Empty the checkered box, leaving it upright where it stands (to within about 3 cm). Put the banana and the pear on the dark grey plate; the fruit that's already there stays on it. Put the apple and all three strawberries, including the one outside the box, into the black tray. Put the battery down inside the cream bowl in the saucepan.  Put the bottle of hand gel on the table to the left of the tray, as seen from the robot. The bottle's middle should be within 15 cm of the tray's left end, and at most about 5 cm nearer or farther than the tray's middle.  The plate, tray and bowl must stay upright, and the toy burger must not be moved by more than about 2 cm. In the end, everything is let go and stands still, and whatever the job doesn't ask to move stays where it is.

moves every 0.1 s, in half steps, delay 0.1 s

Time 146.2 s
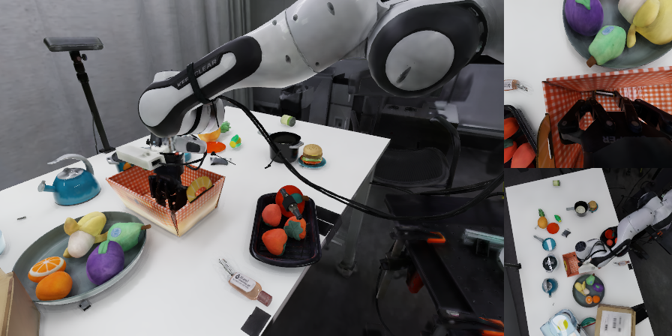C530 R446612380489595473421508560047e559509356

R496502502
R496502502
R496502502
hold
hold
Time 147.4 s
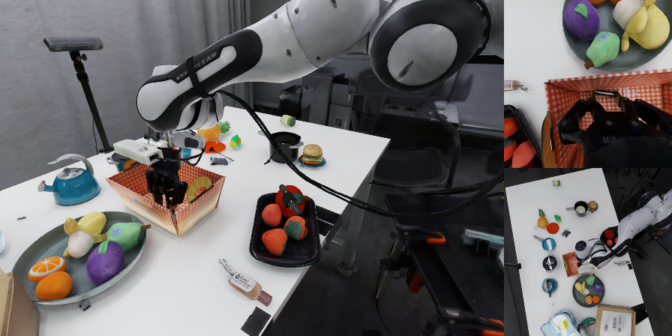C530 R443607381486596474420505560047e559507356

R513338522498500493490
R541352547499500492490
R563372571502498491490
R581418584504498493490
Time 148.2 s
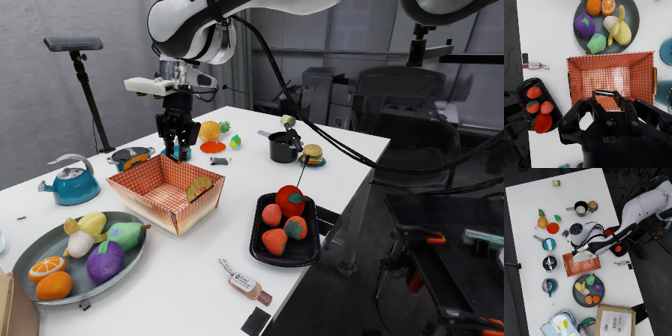C530 R454577398488597478418502558047e567488359

R567494553505492497490
R571494565507492498490
R559492554506494500490
R562492560506494500490
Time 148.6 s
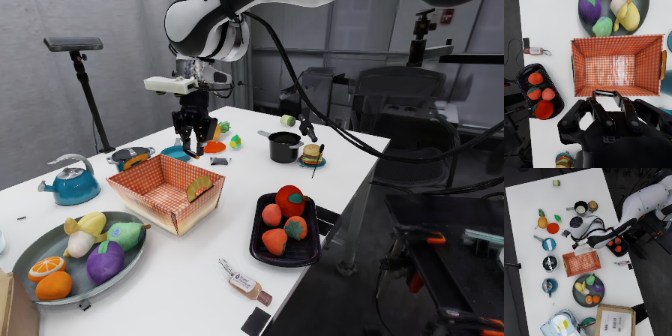C530 R463578406490598481416502554047e570483360

R565494562507494501490
R570496569508492499490
R558496556506494500490
R559494557506494500490
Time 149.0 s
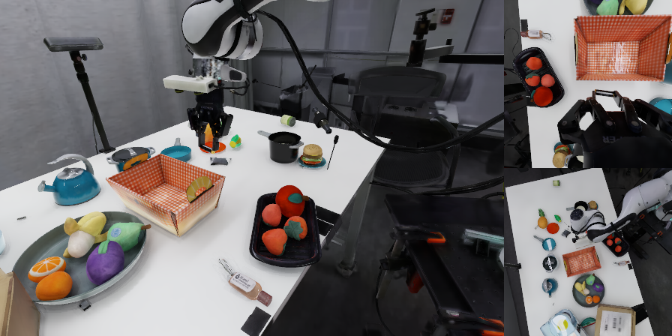C530 R471579415491598484414500551047e573479361

R561494561507494501490
R566496571510492501490
R555494559507494501490
R558494561507494501490
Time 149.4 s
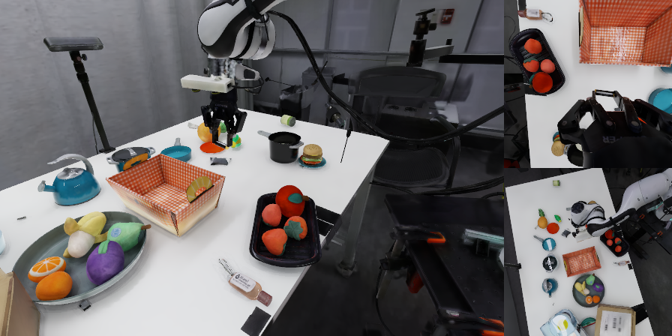C530 R480579423491599487412498548047e576476363

R560494563507494501490
R566496571508492499490
R555494559507494501490
R555494561507494501490
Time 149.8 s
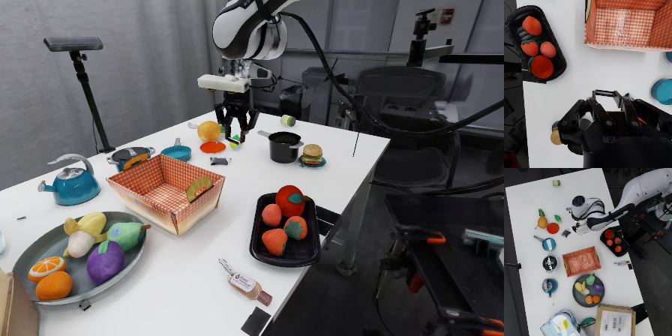C530 R488580432492599491411497545047e579473364

R557494566507494501490
R565494572508492499490
R552492562507494501490
R555494564507494501490
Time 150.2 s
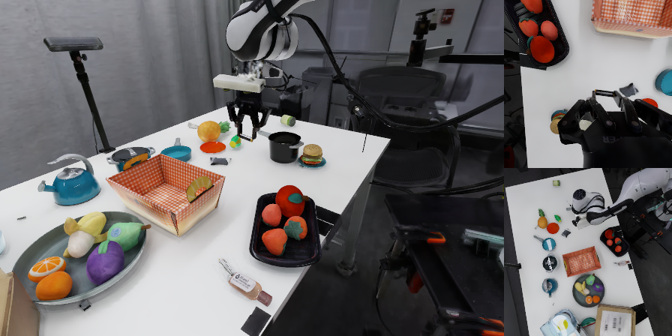C530 R496581441492600494409495541047e581472366

R557494566507494501490
R563496574510494501490
R552494562507494501490
R555496564507494501490
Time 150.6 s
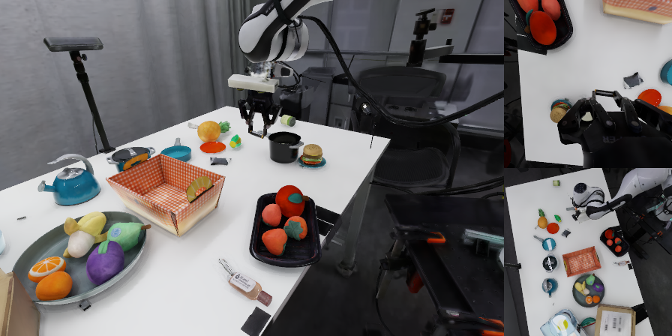C530 R505582449492600498408494538047e583471368

R556496567507494501490
R562498575507494501490
R551496563506496500490
R551500563
